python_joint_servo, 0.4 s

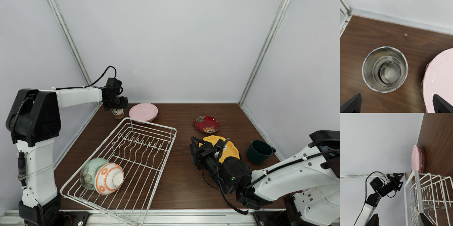R joints 71 94 22 71 43 92, 228 -91 163, 88 47 -1, -1 0 -100, 44. L joints -14 120 96 -27 -21 -21, 546 330 120, 65 20 -73, 27 -96 -3, 84. Camera -87 6 582, 77 0 -63, 0 -100 0
right.servo_j([1.242, 1.642, 0.376, 1.245, 0.750, 1.598])
right.gripper.move(0.044)
left.servo_j([-0.240, 2.100, 1.681, -0.474, -0.362, -0.367])
left.gripper.move(0.084)

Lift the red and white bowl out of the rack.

left.servo_j([-0.338, 1.951, 1.620, -0.635, -0.384, -0.267])
left.gripper.move(0.068)
